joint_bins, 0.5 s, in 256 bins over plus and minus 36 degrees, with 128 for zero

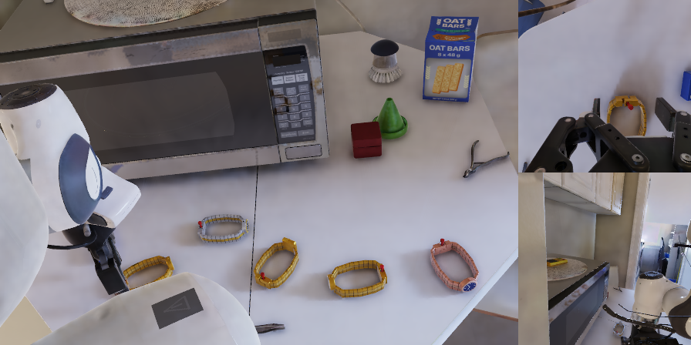R joints 43 20 -9 -148 14 167 81, 370 227 33, 0 1 -100, 85 53 1, 68. Camera -101 -184 691, 71 23 -66, 17 -97 -15

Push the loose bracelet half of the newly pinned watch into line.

125 134 132 130 130 132 126 197
